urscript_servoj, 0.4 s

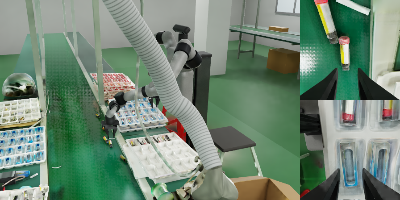R joints -62 62 -111 -142 27 53 1, 140 -94 114, 1 20 -98, 100 -4 1, 31. L joints -48 27 -63 -75 -20 29 -67, 504 143 59, -1 0 -100, -99 12 1, 27. Camera 819 1706 864, -32 -88 -34, -94 34 0
servoj([-1.0794, 1.0891, -1.9445, -2.4737, 0.4767, 0.9266, 0.0225]) # right
rq_move(166) # right
servoj([-0.8425, 0.4784, -1.0933, -1.3175, -0.3554, 0.5104, -1.1660]) # left
rq_move(178) # left

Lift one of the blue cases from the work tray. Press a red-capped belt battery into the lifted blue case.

servoj([-1.0848, 1.0648, -1.9709, -2.4400, 0.4455, 0.9060, 0.0191]) # right
rq_move(167) # right
servoj([-0.8156, 0.4237, -1.0696, -1.2443, -0.3833, 0.5037, -1.1560]) # left
rq_move(175) # left
